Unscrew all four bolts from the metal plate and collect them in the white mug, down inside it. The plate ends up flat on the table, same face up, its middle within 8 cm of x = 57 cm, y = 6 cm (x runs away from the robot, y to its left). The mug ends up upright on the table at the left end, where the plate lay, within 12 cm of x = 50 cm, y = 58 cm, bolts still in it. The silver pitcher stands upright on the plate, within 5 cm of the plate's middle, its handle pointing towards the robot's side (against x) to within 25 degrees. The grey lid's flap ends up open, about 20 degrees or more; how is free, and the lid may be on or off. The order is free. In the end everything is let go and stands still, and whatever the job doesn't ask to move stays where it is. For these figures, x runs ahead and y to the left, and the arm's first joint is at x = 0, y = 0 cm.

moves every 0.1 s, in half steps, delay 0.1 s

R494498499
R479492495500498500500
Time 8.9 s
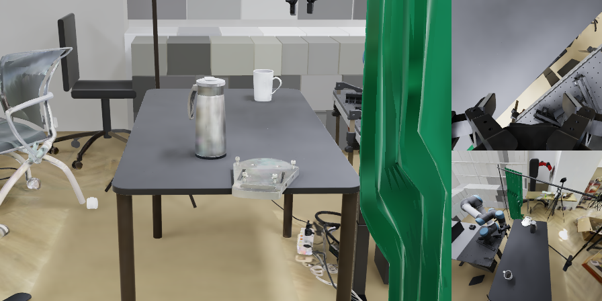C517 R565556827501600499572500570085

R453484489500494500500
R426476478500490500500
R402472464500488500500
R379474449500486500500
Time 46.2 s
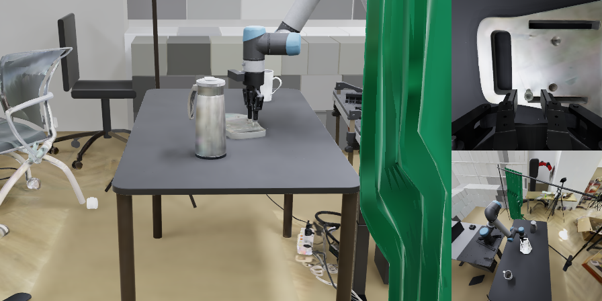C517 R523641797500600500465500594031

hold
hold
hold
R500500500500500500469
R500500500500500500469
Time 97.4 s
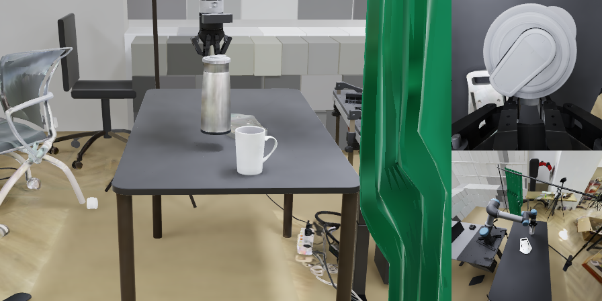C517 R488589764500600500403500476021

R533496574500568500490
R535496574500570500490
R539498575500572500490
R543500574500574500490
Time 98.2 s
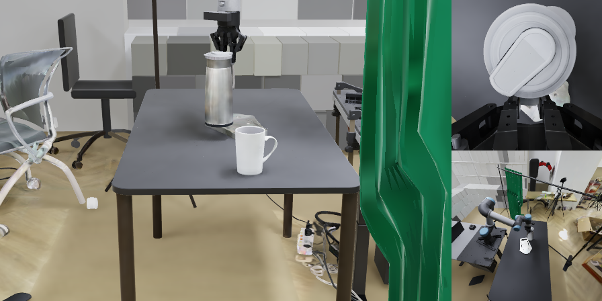C517 R501590788500600500417500556021

R550506558500570500490
R548506554500566500490
R547506550500564502490
R545506546500558502490
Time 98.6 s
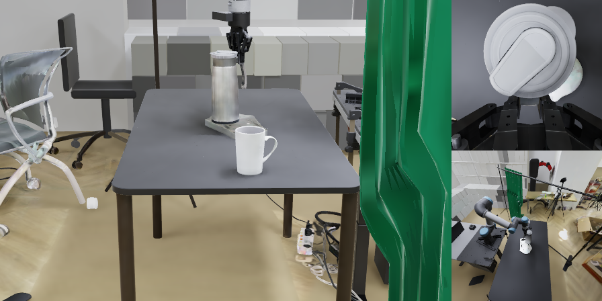C517 R511592800501600500454501589021

R542506539502552500490
R537506534500546500490
R532506527500540500490
R527504522500532502490
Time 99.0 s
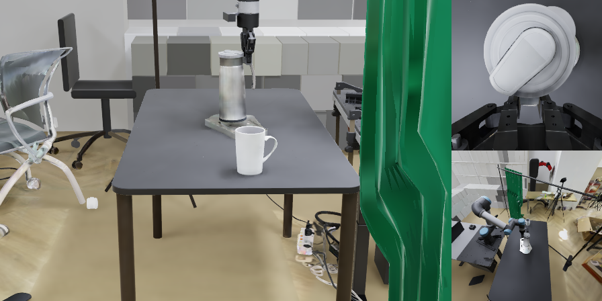C517 R519593807501600500484500599021

R520502515500524500490
R511500510500514500490
R505500505500506500490
R502498502
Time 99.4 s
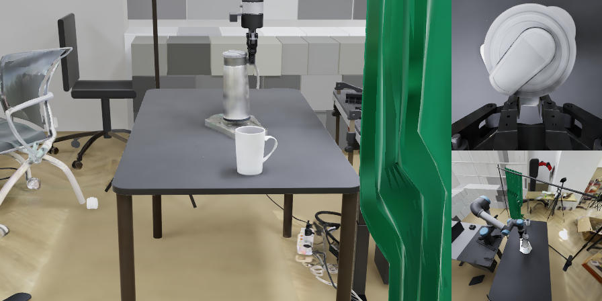C517 R522594809501600499498501600021

hold
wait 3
R500510502
R500520502
R500524500
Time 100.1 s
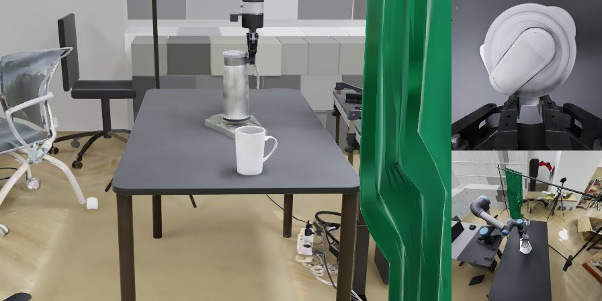C517 R522594810500600500498500600021

R500518500
R502512500500500500517
R502508500500500500517
R502506498500500498517
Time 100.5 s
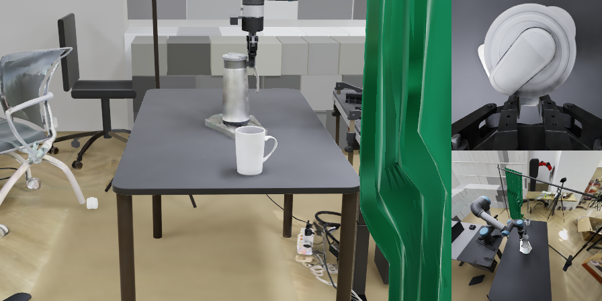C517 R522596810500600500498500600021

R500504498500500498510
R500504498
hold
hold
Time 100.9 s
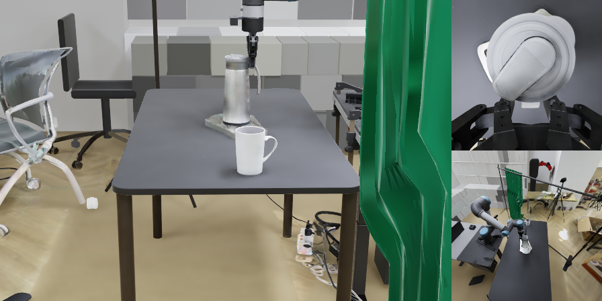C517 R522597810500600500498500600038

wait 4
R500452500
R500404500
R488406502500486502462
R477444504500472502462
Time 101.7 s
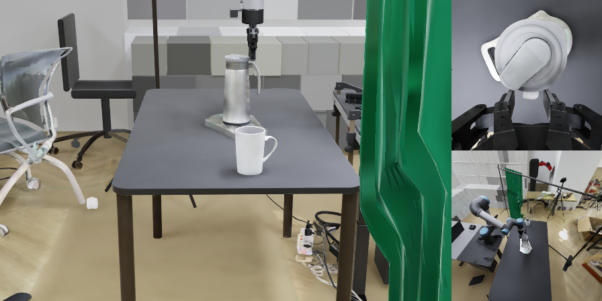C517 R522588810501600500498500600037

R469474505500460502464
R469474507500460500478
R469476505500460500493
R469476505500462500500
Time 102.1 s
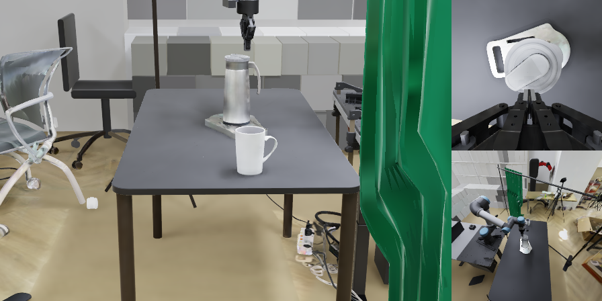C517 R517582810500600500475500597001

R471476506500462500500
R470476508500460500500
R469476507500460500499
R469476507500460502499
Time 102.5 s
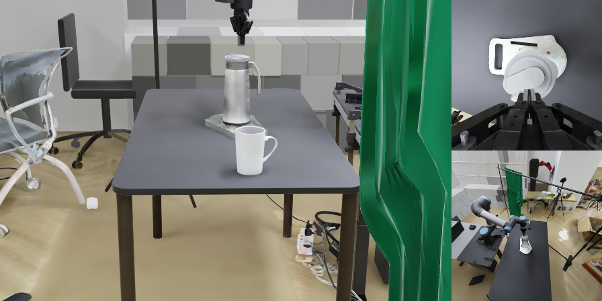C517 R512577811501600500452501588001

R469476505500460502499
R471476506500460500499
R479484505500476500499
R490492502500490500499
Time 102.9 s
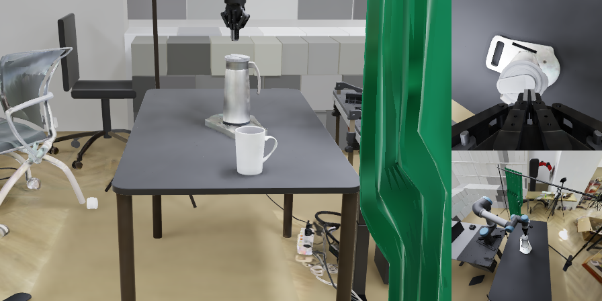C517 R507574812500600500434500575001

hold
hold
hold
R500522502500494500499
R500566502500486500499
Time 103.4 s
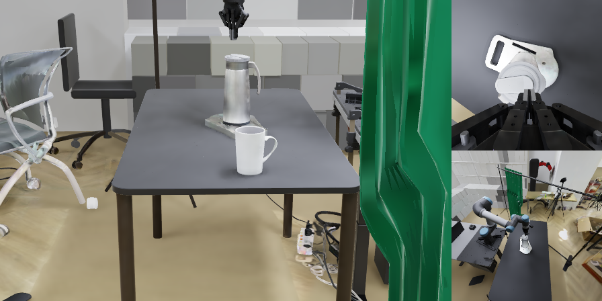C517 R506573812500600500431501572001

R502584502500484500499
R502558502500490500499
R502518502
hold
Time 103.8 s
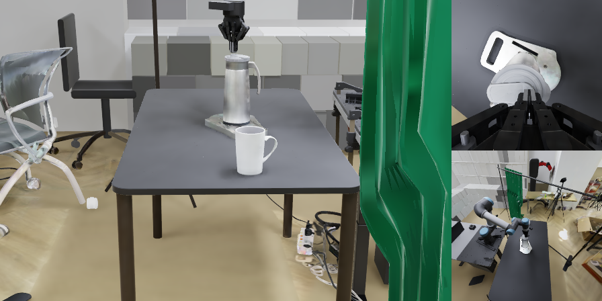C517 R506584812500600500426500567001

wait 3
R502504502
R500504502
R500506502
R500506500
R500506500
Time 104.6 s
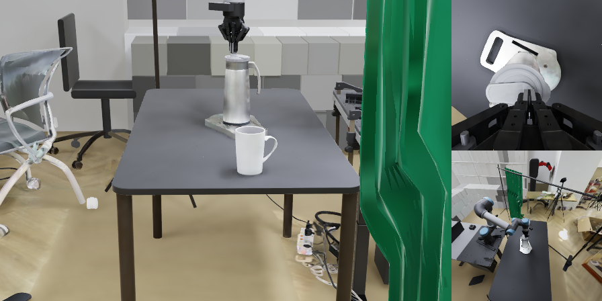C517 R506585813500600500426501567001

R500506500
R500504500
R500506500
R500506500
